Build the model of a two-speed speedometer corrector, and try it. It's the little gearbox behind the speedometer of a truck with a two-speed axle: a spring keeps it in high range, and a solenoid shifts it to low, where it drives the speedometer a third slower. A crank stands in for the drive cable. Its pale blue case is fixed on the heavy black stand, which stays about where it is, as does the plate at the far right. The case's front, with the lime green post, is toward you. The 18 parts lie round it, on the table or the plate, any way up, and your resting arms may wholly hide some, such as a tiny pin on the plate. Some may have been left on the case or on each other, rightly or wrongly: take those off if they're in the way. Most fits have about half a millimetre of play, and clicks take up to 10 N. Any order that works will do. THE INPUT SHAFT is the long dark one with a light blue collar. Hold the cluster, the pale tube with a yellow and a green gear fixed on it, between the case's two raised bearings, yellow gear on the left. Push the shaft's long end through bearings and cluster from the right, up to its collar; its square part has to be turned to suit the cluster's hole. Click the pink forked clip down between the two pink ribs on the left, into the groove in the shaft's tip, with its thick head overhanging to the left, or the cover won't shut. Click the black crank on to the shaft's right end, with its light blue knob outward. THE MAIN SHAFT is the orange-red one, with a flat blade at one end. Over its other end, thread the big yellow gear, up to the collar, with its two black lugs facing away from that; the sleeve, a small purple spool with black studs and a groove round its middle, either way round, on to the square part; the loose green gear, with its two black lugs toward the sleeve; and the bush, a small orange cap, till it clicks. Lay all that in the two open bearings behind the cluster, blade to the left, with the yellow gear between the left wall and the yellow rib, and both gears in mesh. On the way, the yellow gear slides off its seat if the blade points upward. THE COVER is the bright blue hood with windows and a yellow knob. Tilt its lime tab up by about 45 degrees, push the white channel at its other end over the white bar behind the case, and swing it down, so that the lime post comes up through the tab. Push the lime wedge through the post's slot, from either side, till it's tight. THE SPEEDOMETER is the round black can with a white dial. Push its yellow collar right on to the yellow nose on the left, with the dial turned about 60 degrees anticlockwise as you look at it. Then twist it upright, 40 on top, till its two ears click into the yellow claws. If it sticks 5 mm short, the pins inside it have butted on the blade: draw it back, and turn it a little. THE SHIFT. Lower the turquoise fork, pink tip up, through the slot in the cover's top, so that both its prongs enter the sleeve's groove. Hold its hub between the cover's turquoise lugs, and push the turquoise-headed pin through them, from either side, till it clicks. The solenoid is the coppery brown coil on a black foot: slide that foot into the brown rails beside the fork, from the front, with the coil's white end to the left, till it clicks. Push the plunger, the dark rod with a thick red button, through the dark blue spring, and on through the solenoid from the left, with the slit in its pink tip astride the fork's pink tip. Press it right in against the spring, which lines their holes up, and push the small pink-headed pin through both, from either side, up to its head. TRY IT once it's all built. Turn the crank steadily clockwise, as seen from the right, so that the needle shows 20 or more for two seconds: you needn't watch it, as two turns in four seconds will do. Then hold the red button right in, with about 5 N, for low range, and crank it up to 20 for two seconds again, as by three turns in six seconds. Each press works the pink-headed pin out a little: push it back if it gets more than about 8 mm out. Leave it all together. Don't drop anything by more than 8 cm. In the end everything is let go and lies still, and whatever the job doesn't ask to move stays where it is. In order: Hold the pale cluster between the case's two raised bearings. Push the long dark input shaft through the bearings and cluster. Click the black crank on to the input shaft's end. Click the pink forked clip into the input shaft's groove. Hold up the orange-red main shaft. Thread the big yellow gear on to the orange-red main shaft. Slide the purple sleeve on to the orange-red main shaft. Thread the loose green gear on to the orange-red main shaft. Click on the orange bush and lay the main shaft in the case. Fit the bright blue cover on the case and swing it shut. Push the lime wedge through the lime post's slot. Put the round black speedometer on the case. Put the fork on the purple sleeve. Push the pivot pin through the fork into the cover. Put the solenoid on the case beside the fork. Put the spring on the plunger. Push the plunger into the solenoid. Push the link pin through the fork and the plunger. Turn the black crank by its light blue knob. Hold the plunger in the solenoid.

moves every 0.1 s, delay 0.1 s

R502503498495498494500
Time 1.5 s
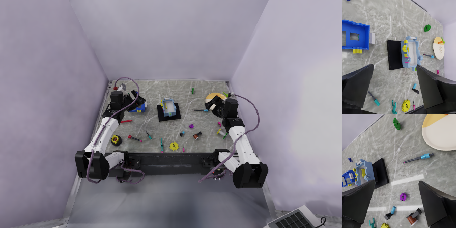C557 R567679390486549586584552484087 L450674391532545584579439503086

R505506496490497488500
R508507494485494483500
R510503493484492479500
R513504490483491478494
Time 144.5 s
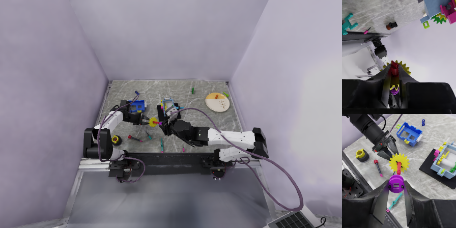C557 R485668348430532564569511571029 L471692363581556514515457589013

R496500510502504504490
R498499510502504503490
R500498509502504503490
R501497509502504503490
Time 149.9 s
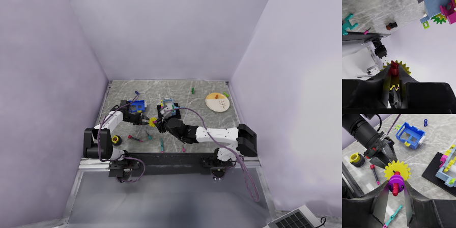C557 R476678356429530564569512571029 L471692363581557514515457589013

R496506505
R496507506
R495508506
R496508505
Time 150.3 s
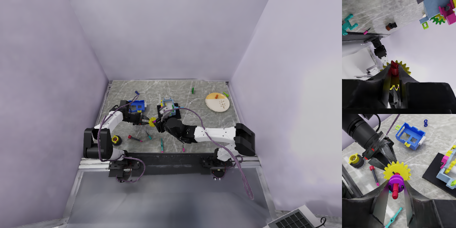C557 R475679357429530564569512571029 L471692364581557514514457589013

R497506504
R498505503
R499504502
R500503502
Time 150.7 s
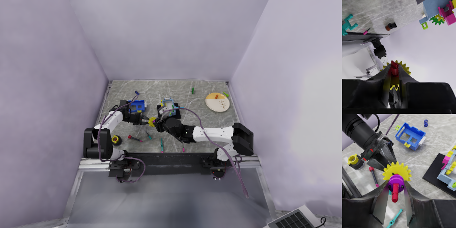C557 R474680358429530564569512571029 L470692364581557515514457589013

R500502501
R501502501
R501502501
R501502501
R501502501
R501502501
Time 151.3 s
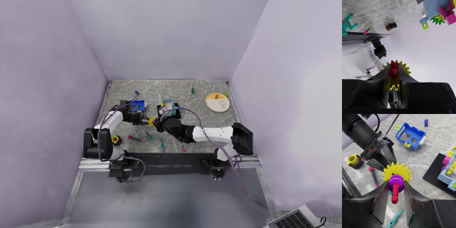C557 R474680358429530564569512571029 L471692364581557514514457589013

hold
hold
R501501501500501500515
R501501501500501500515
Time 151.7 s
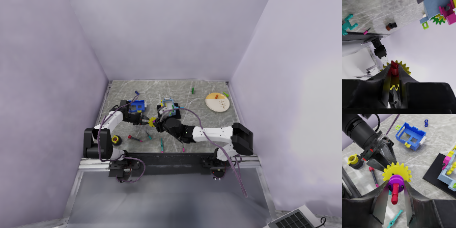C557 R474680358429529564569512571029 L471692364581557514515457589013

R501501501500501500515
hold
R499496499
R499496499
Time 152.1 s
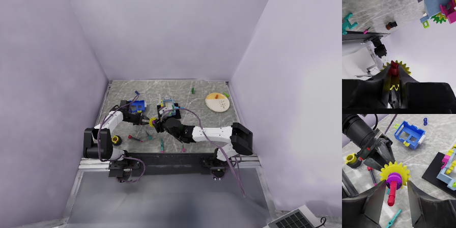C557 R475682359430530564570511571043 L471692363582556514515457589013

R499496498
R502493495
R505489491
R514481485
